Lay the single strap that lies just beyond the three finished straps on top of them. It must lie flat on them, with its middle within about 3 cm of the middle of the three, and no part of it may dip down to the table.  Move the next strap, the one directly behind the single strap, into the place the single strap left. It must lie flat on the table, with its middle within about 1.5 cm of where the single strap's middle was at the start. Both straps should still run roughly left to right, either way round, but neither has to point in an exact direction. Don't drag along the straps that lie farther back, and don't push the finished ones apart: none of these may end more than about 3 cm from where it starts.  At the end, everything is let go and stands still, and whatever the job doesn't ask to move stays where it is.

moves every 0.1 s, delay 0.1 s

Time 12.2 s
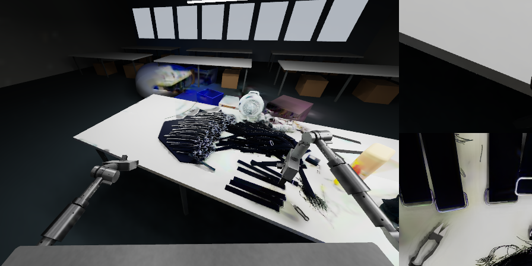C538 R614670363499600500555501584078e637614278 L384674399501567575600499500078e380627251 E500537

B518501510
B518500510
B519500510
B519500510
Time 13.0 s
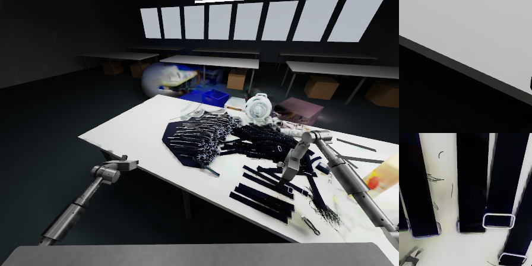C538 R614670363499600500555501584078e637614278 L384674399501567575600499500078e380627251 E500537

B519501510
B513501507
B508500504
hold
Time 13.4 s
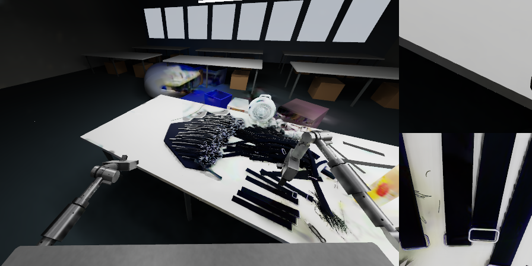C538 R614670363499600500555501584078e637614277 L384674399501567575600499500078e380627251 E500537

hold
hold
hold
R493513500500500500475
R487526500500500500475
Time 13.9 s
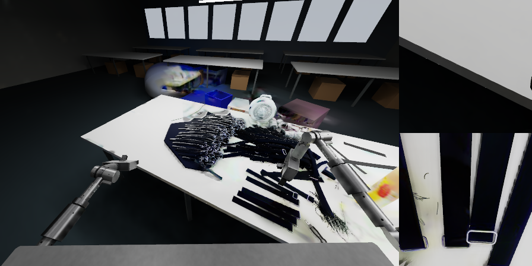C538 R614671364500600500555500584060e636614278 L384674399501567575600499500078e380627251 E500537

R491518499500500500493
R494517499
R493523499500501500500
R493522499
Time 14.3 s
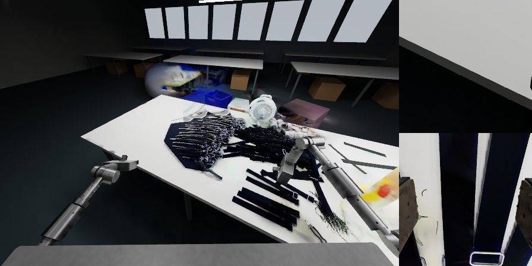C538 R610681363499600500555500583055e634616276 L384674399501567575600499500078e380627251 E500537

R495514499
R498512499
R499512500
R499510500
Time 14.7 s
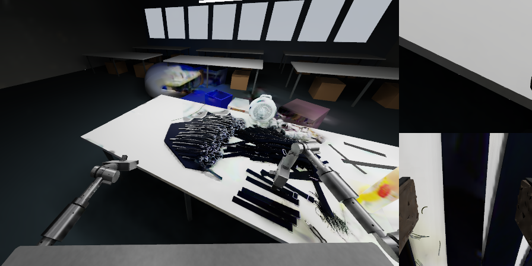C538 R608687363499600500556500583054e632617275 L384674399501567575600499500078e380627251 E500537

R499508500
R499507500
R499506500
R500505500
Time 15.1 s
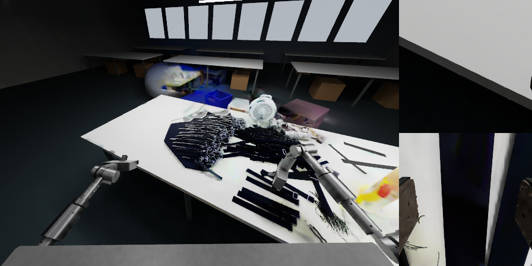C538 R608690363499600500556500583054e631618275 L384674399501567575600499500078e380627251 E500537

R500505500
R499505500
R499504500
hold
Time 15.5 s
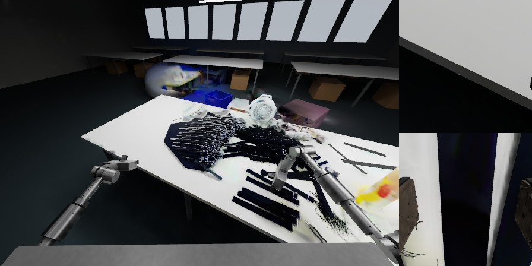C538 R608692363499600500556500583054e630618275 L384674399501567575600499500078e380627251 E500537

hold
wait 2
R499506499
R498510498500501500500
R497510498
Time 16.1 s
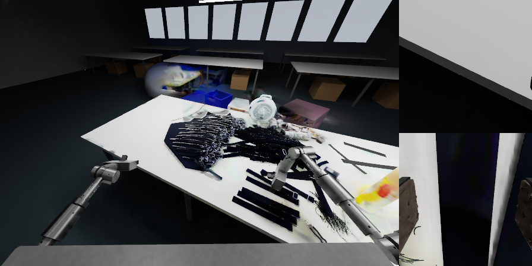C538 R607694363499600500556500583054e630618275 L384674399501567575600499500078e380627251 E500537

R498508498
R499506498
R499504499
R499504500
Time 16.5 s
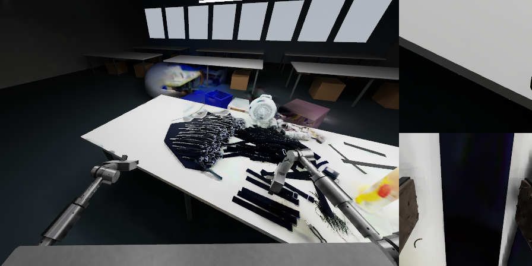C538 R607697362499600500556500583054e629619274 L384674399501567575600499500078e380627251 E500537

R500505500
R500505500
R500505500
R500503500
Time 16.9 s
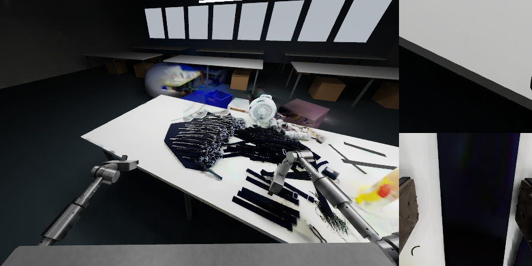C538 R607699362499600500557500582054e629619274 L384674399501567575600499500078e380627251 E500537

hold
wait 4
R499502500
R500502500499500500466
R500500500499500500466
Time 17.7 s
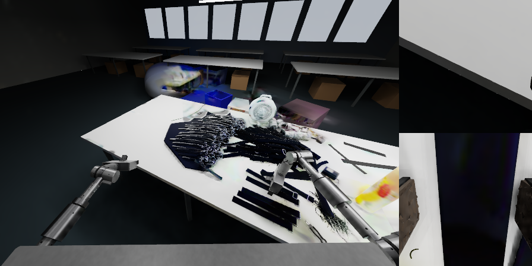C538 R608699364500600501557499582035e628619274 L384674399501567575600499500078e380627251 E500537

R499501501500500500485
R499501499500500500487
R499500499500500500487
R499501499500500501487
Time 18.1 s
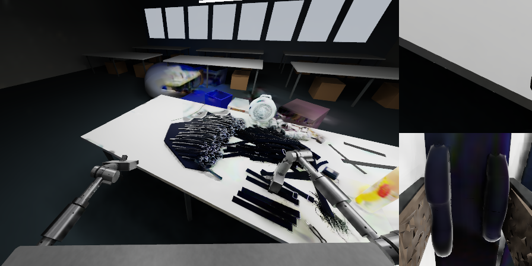C538 R608699364500600501557499582035e628619275 L384674399501567575600499500078e380627251 E500537

R499498499
R499495499
R498497497499501500490
R498499497500502500490
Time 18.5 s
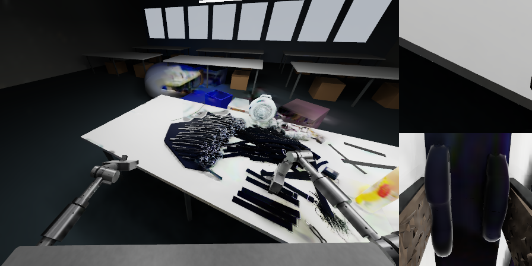C538 R607699362499600500557501582035e628619274 L384674399501567575600499500078e380627251 E500537

R497499497500502500490
R497499496500502500490
R499491498
R500484499
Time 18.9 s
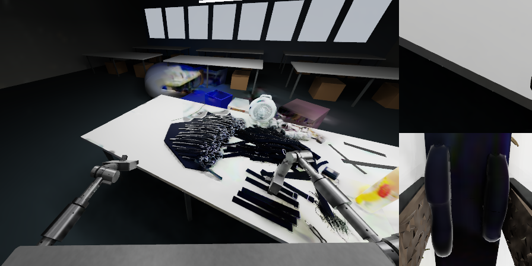C538 R606697360499600500559501581035e628619273 L384674399501567575600499500078e380627251 E500537

R500474500
R500465501
R501479501
R501496500
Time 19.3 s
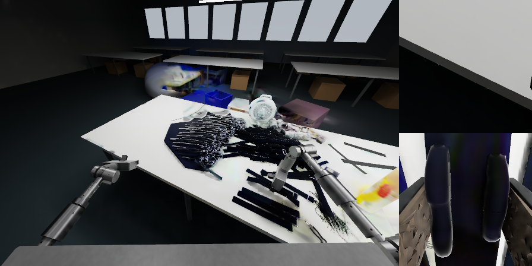C538 R606686361499600500559501581035e630619273 L384674399501567575600499500078e380627251 E500537

hold
hold
R492496490500499500490
R483492480500498500490
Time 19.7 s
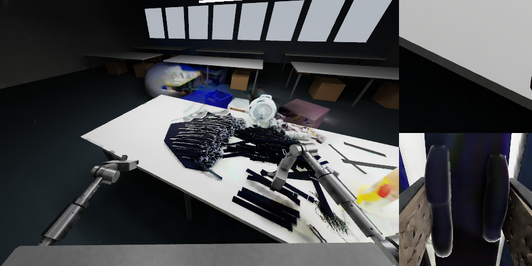C538 R605686360499600500559500581035e630619272 L384674399501567575600499500078e380627251 E500537

R480493475500497500490
R479496473500496500490
R484497478500496500490
R484503479500496500490
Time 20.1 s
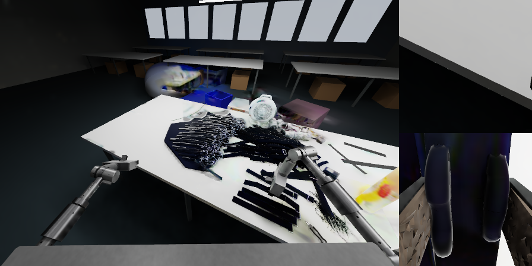C538 R596683349499600500554501584035e629621265 L384674399501567575600499500078e380627251 E500537

R481507476500497500490
R484507479499497500490
R492513489
R496517496
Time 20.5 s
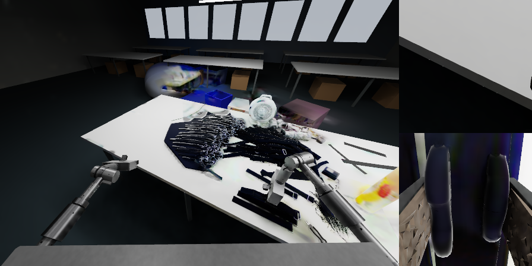C538 R590687341499600499551501586035e628622260 L384674399501567575600499500078e380627251 E500537

R498516497
R499509498
R500507499
R500508500
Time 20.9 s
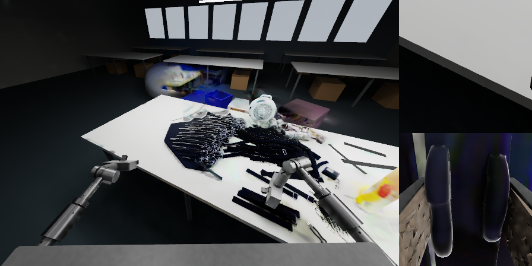C538 R590692341499600499551501586035e627623258 L384674399501567575600499500078e380627251 E500537

R500508500
R500507500
R500505500
R500504500
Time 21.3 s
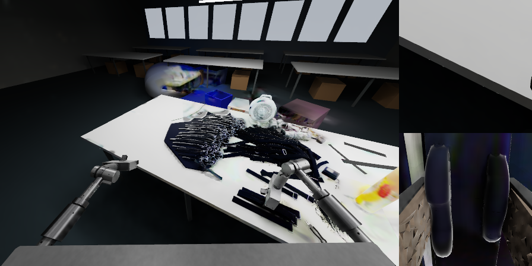C538 R590695340499600499551501586035e627623258 L384674399501567575600499500078e380627251 E500537

R500504500
R500505500
R500505500
R499502500500500500514
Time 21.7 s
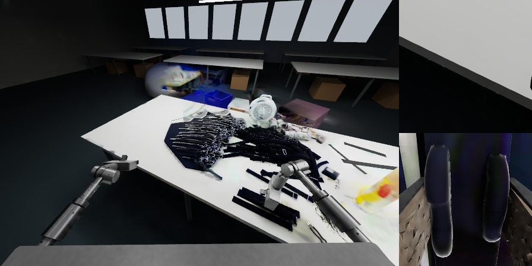C538 R590697341499600499551501586035e626623258 L384674399501567575600499500078e380627251 E500537

R499500499500500500513
R500500500
hold
hold
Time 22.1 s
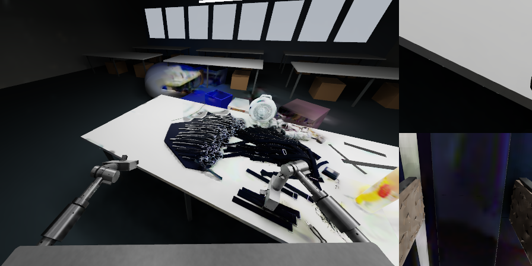C538 R590697340499600499551501586048e626623258 L384674399501567575600499500078e380627251 E500537

hold
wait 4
R500483503
R500466506
R500472519501502500513
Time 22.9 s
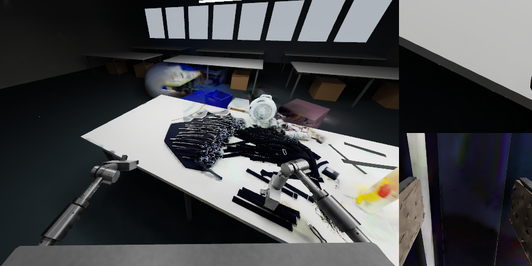C538 R590691341499600499550501586048e626623261 L384674399501567575600499500078e380627251 E500537

R501483530501504500513
R500486533500503500500
R500492519
R500497520500502500500
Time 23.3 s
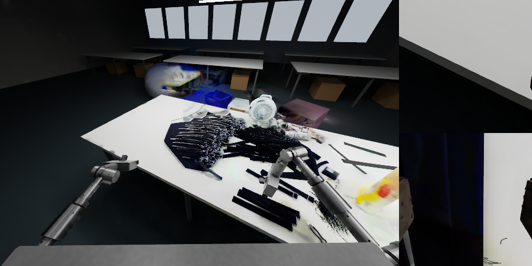C538 R589684353499600500554501584060e624621271 L384674399501567575600499500078e380627251 E500537

R501499530500503500500
R500498535501503500500
R499498521
R500500521500502500500
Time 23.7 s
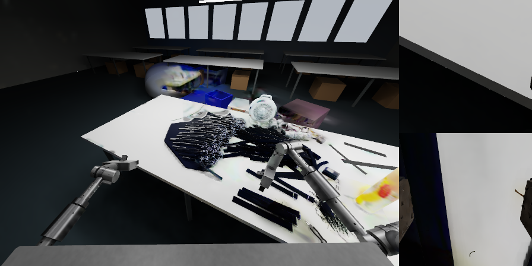C538 R589684364499600500557500582060e622619280 L384674399501567575600499500078e380627251 E500537

R501503531500503500500
R500502535500503500500
R499500521
R500502521501502500500
